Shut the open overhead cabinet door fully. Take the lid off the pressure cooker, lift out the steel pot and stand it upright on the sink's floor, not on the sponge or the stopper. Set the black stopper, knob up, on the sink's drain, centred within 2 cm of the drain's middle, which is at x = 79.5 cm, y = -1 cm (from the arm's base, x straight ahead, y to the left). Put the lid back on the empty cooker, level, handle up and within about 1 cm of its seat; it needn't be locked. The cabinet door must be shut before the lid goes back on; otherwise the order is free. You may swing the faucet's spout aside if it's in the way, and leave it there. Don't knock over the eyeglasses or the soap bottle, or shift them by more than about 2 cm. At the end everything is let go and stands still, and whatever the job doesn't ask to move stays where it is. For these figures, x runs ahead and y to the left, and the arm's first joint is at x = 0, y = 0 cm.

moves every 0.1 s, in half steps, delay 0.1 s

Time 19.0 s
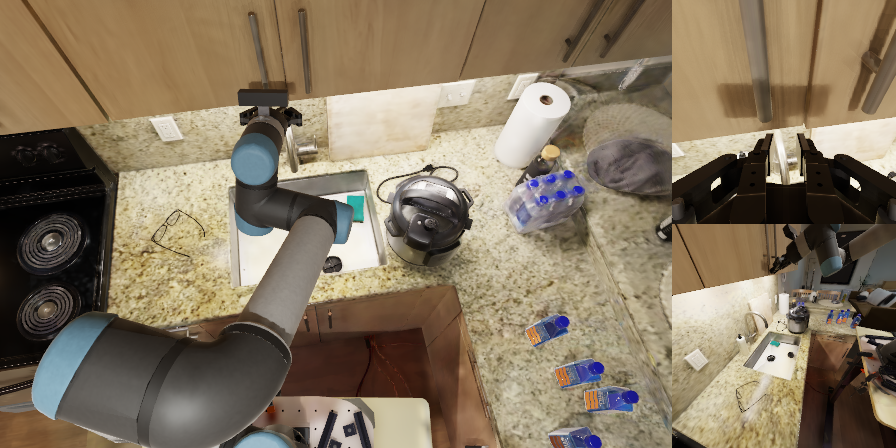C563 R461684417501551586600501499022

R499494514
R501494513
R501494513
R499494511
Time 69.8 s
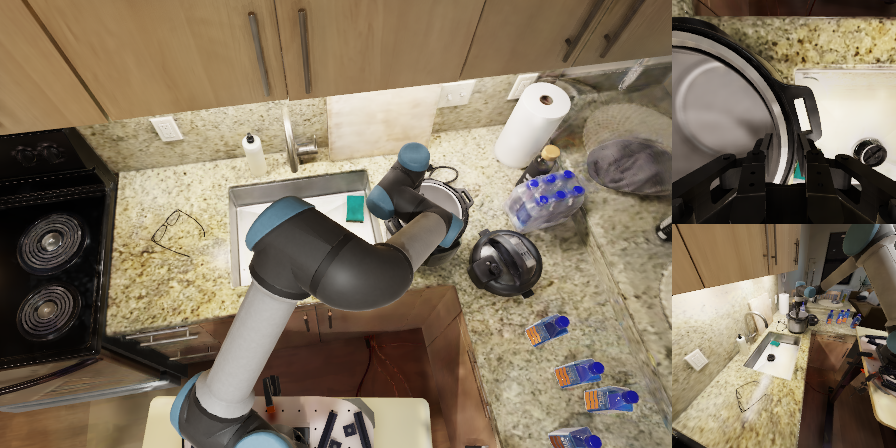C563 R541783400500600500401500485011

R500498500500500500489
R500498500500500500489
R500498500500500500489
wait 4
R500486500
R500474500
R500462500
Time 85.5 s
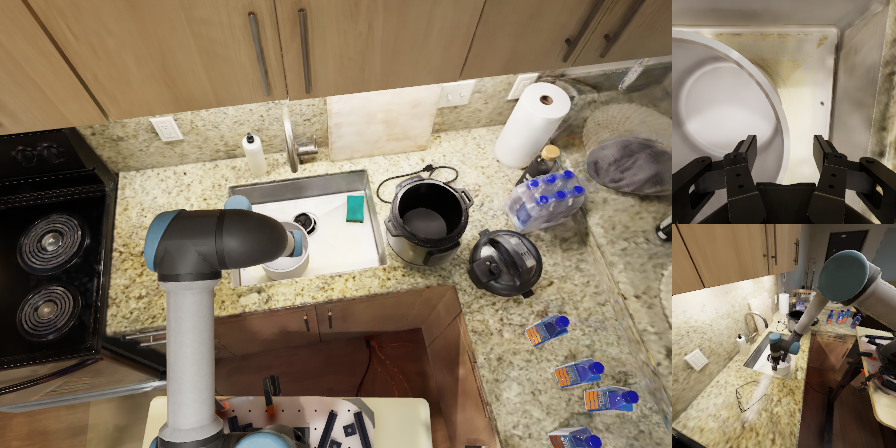C563 R424840398500600500401500485053

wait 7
R498486501
R498474501
R498464501
R500456500
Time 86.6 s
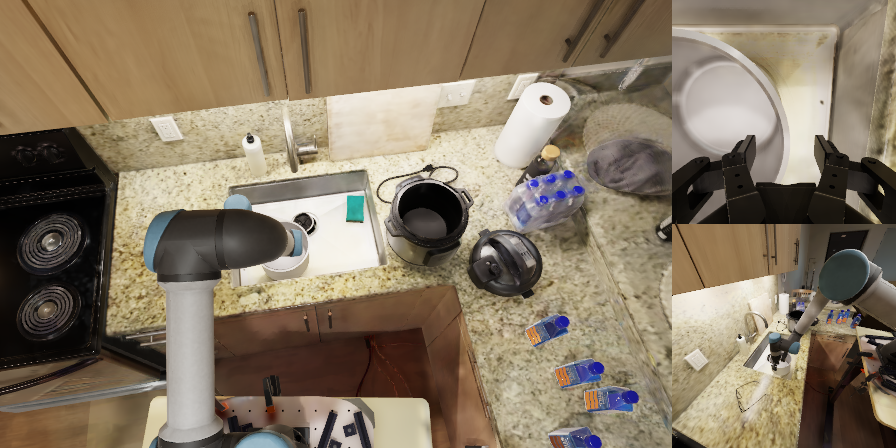C563 R424839398500600500401500485053

R500464497
R500474497
R500484497
R500492497
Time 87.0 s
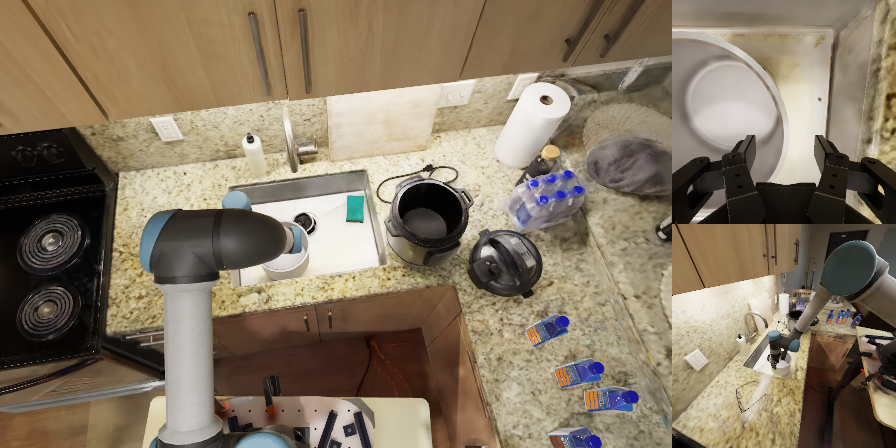C563 R424835399500600500401500485053

R500496497
R500498494
R500498494
hold
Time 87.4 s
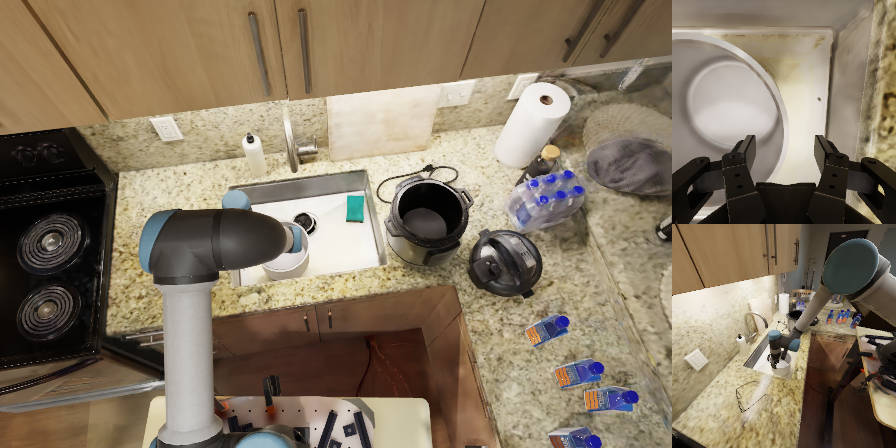C563 R424834398500600500401500485053

hold
hold
hold
hold
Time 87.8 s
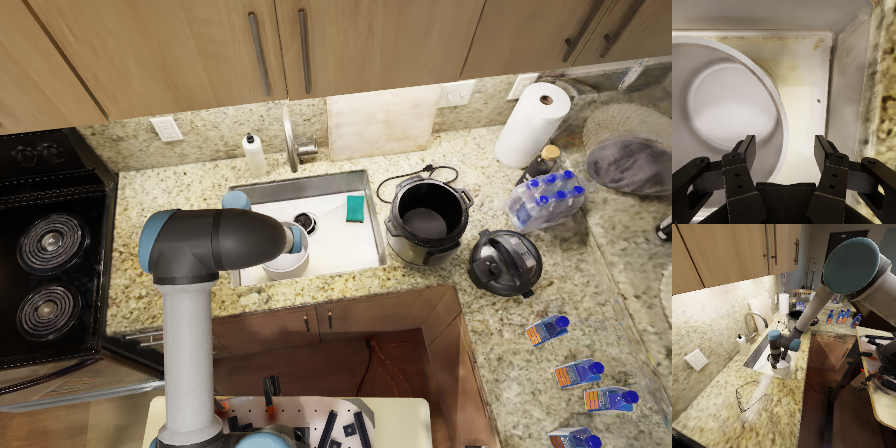C563 R424834398500600500401500485053

hold
R512494505
R546472513
R599440522500496500500
R664402530
R728364527500492500500
R696384520500492500500
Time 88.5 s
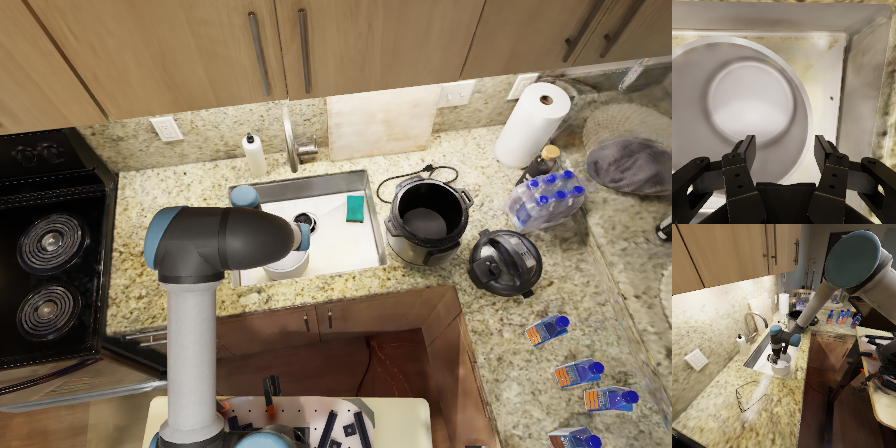C563 R437826401500600500401500483053

R738362505500492500500
R679396498500494500500
R725370478500492500500
R673400479500494500500
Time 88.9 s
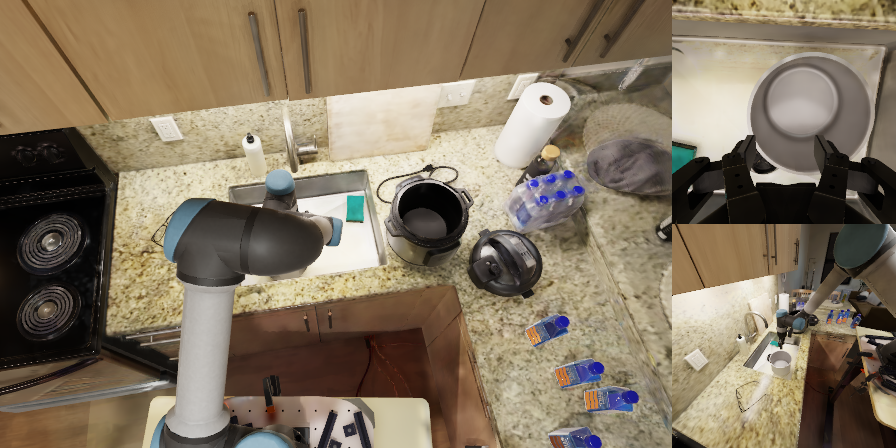C563 R463811402500600500402500480053

R724368453500492500500
R674398459500494500500
R719370428500492500500
R668400441500494500500
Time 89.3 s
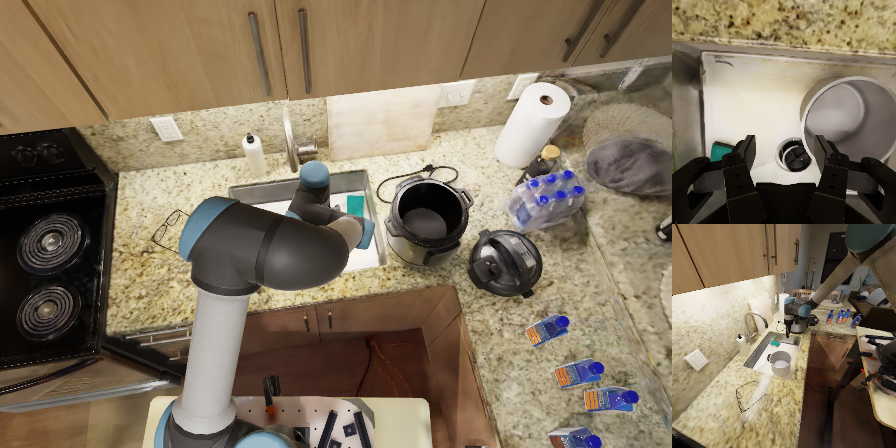C563 R486797397500600500403500477053

R705374409500492500500
R727358376500490500500
R684382395500492500500
R692374370500490500500
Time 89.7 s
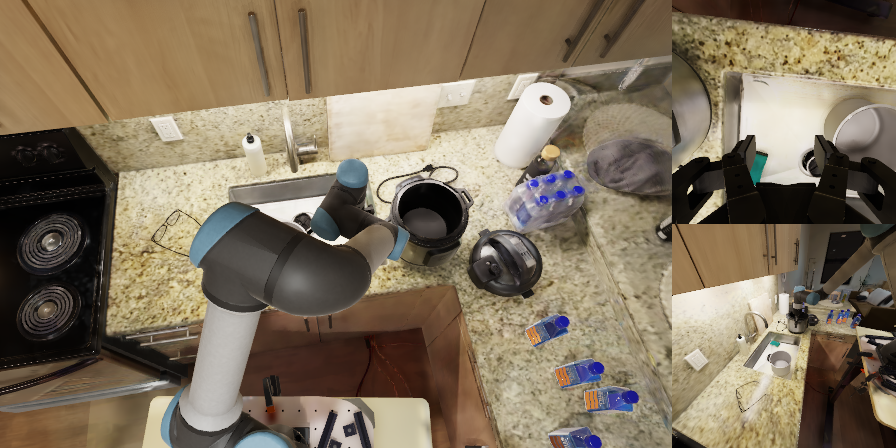C563 R511781386500600500403500474053

R681376358500490500500
R638406385500492500500
R627410381500494500500
R605422389500494500500
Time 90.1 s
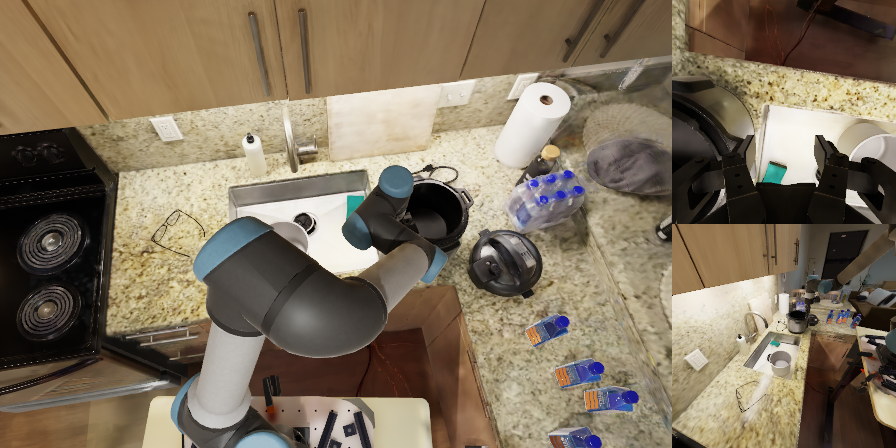C563 R531768372500600500405500470053

R583438409
R557456434
R534474460
R517488477
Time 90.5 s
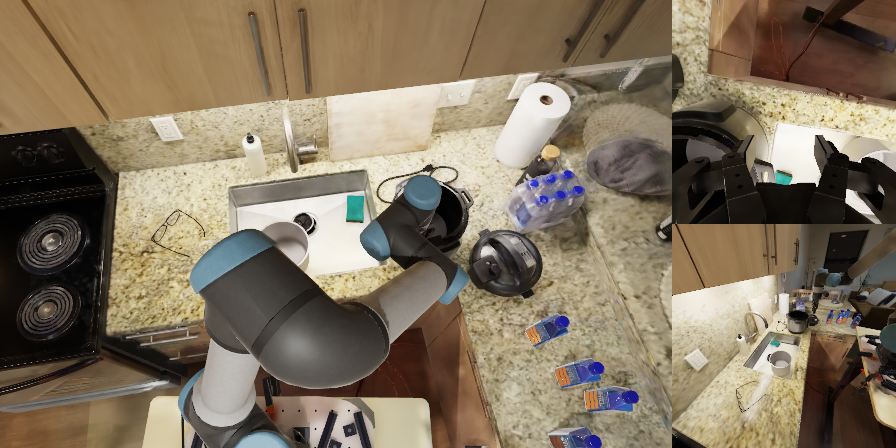C563 R540761362500600500405500469053

R509494486
R505498493
hold
hold
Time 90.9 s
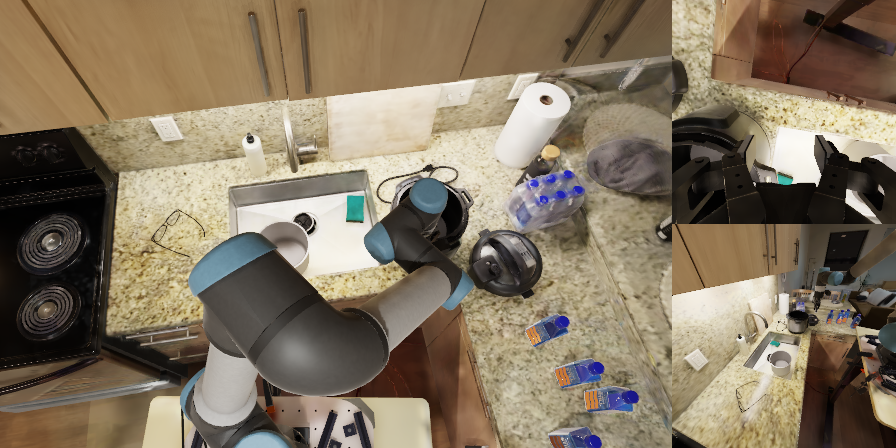C563 R541760360500600500405500468053

R498504504
R498504504
R498504504
R498502504
R498502504
hold
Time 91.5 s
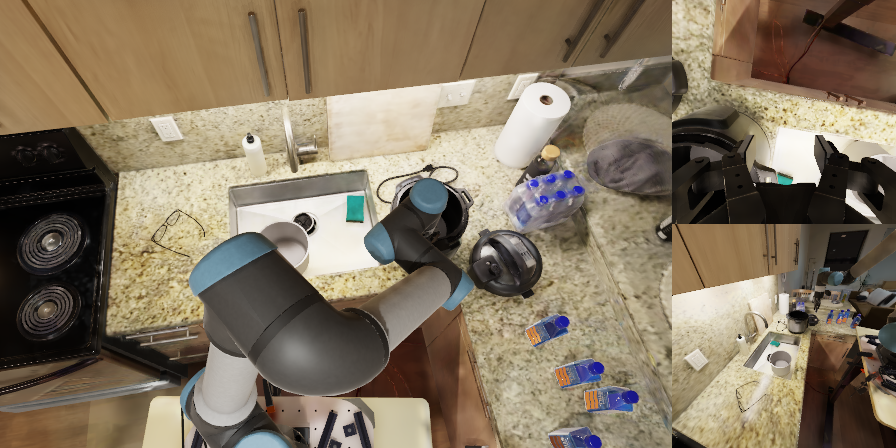C563 R541760360500600500405500469053

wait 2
R507498505
R525500513
R549506526500498500500
R581512541500496500500
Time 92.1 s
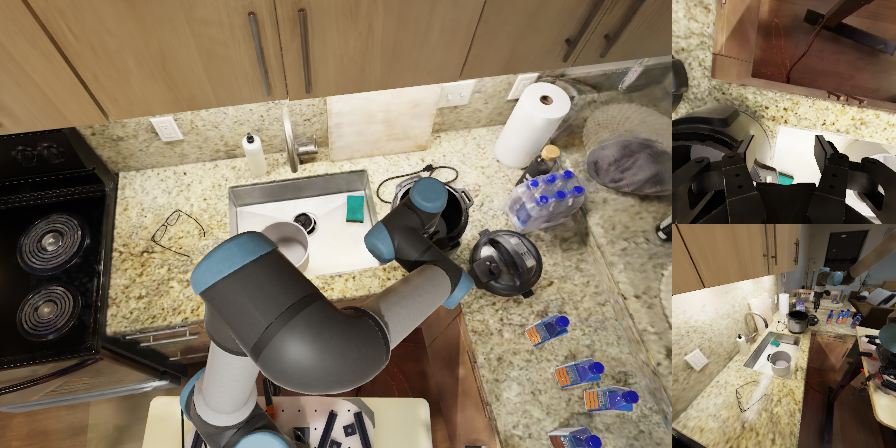C563 R542760361500600500405500468053

R614520554
R646528567500494500500
R674540574500492500500
R697552577500490500500
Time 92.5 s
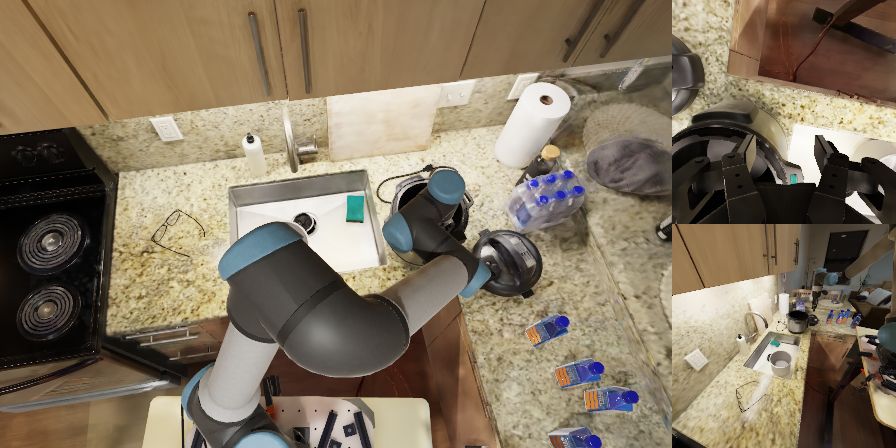C563 R556763369500600500406500466053

R715564575500490500500
R726578571500490500500
R730590562500490500500
R728602551498490501500
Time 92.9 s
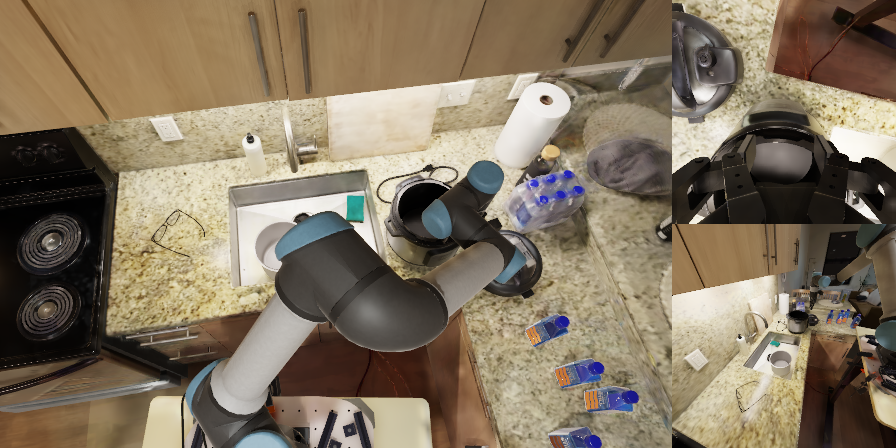C563 R582771379500600500407500462053

R721612538498488501500
R710618521498488501500
R694622509500490500500
R675620496500490500500
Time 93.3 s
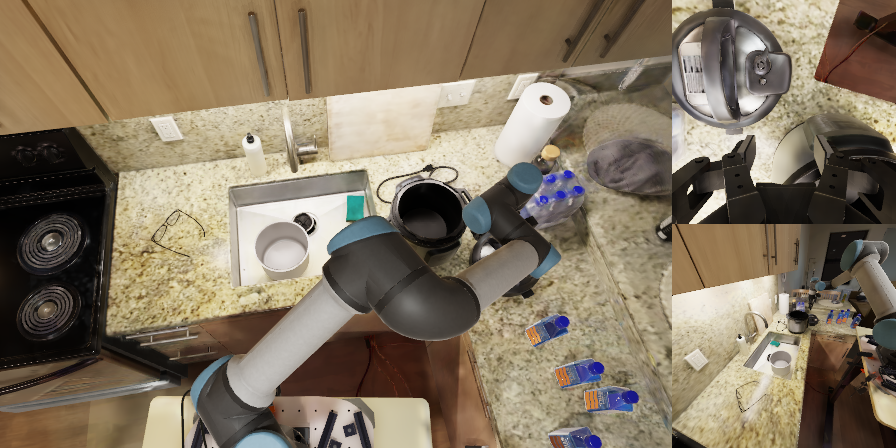C563 R608784384500600500409500458053

R654616488500492500500
R632606481500492500500
R608594478500494500500
R584578477
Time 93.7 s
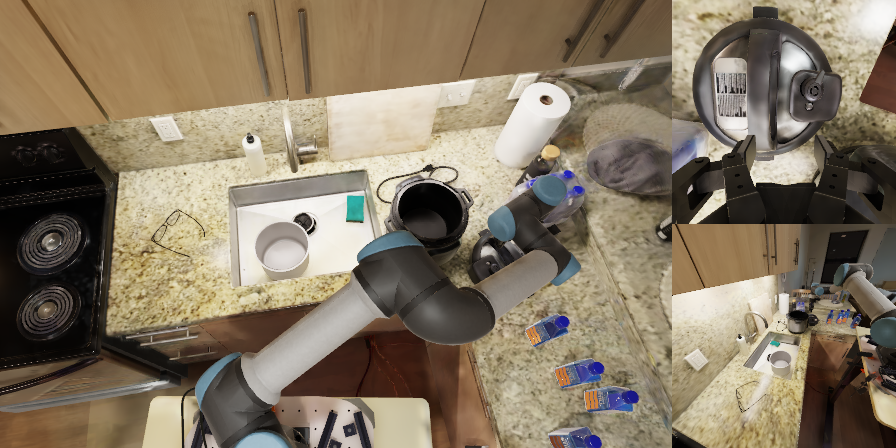C563 R626797383500600500411500454053

R559558480498496501500
R539538484
R524522487
R513512491
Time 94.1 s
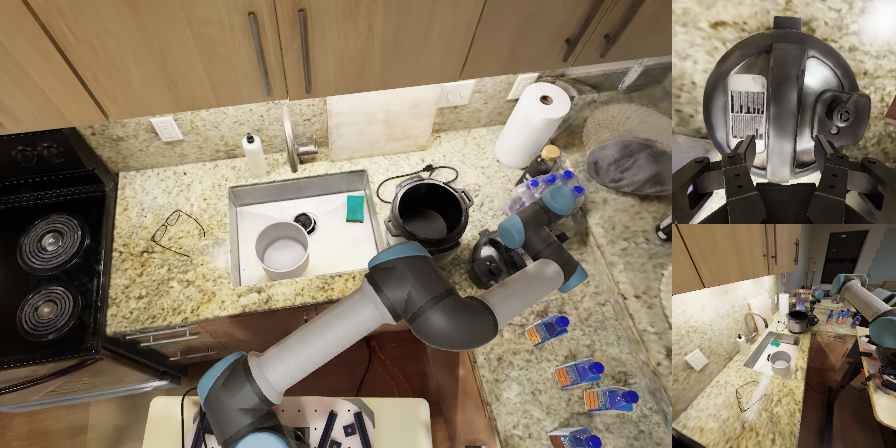C563 R633804382500600500412500453053

R508506493
R505502493
R503502495
R502500493
